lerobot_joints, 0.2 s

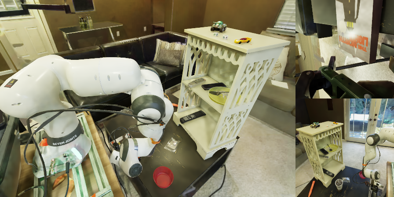R joints -28 86 8 -118 79 141 65, 187 127 43, -6 83 -55, 2 -55 -83, 85. Camera 83 -496 912, 41 70 -59, 86 -51 -2
{"j1.pos": -28.3, "j2.pos": 85.6, "j3.pos": 8.2, "j4.pos": -117.9, "j5.pos": 78.6, "j6.pos": 141.1, "j7.pos": 64.5, "grip.pos": 100}

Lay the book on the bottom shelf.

{"j1.pos": -28.0, "j2.pos": 85.2, "j3.pos": 8.2, "j4.pos": -118.3, "j5.pos": 78.9, "j6.pos": 140.6, "j7.pos": 63.8, "grip.pos": 100}
